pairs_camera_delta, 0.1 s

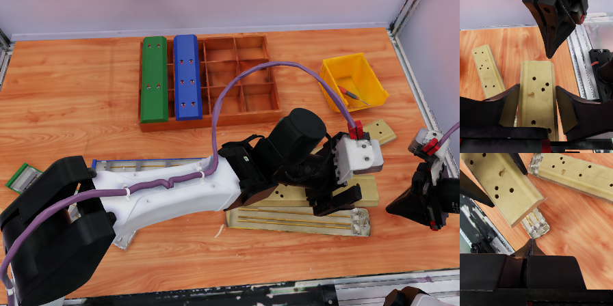R 304 99 610, -68 2 73, 60 -57 57, 0. L 216 63 597, 93 17 33, 0 88 -47, 63. Camera 697, 2 -46 -89

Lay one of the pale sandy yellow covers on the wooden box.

R: position x=-8 y=-9 z=+8 rotation rx=-3.8 ry=+5.1 rz=+8.6 | L: position x=-31 y=-35 z=+17 rotation rx=-0.2 ry=-6.3 rz=-8.0 grip=-41
